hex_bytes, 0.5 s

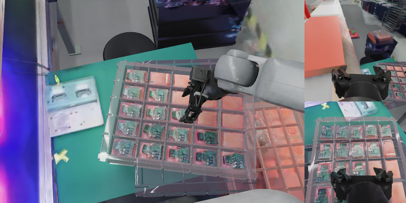R 98 875 405, -33 94 10, 15 -5 99, 89. L -382 449 238, 7 59 81, 100 -4 -6, 89. Camera 987, 0 90 44, 100 0 0

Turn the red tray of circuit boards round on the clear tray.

8C380388F8AB7BC80F000800800800800800800000
